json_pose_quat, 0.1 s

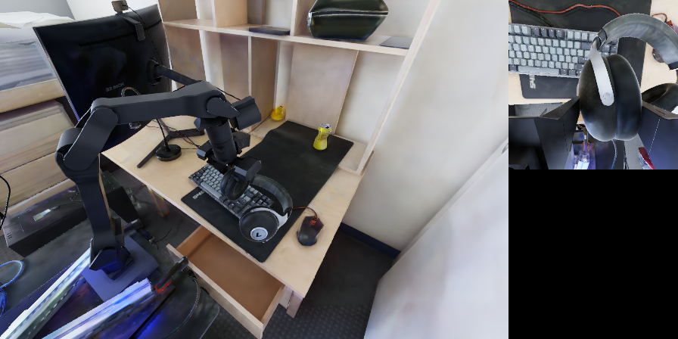R 325 -168 208, 14 -7 -99, -5 -100 6, 49. Camera -6 -467 618, 63 42 -65, 56 -83 0
{"arm": {"position": [0.325, -0.168, 0.208], "rotation": [0.031, 0.997, -0.025, 0.073], "gripper": 0.049}}

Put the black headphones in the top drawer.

{"arm": {"position": [0.266, -0.165, 0.192], "rotation": [0.044, 0.997, -0.040, -0.039], "gripper": 0.007}}
